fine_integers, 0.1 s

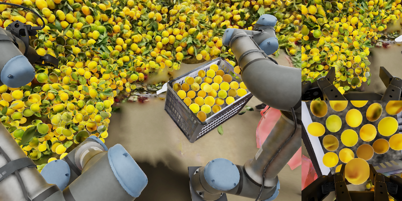R 585 -577 376, -1 0 -100, 96 28 -1, 48. L 378 377 601, 47 -2 -88, 0 -100 2, 87. Camera -154 -26 1125, 57 -3 -82, -2 -100 2
58479,-57728,37584,-18794,-25098,36,4839,37784,37722,60142,30276,76,7553,8746

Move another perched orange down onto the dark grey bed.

58812,-58396,36384,-18789,-25094,90,2962,37784,37721,60145,30276,76,7554,8755
